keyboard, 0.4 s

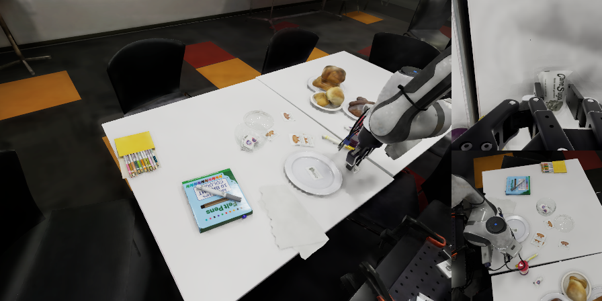R 483 606 553, 0 100 0, -84 0 -54, 32. Camera 618, 5 71 70, 100 -7 0

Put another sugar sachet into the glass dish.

> a1 r4 x24
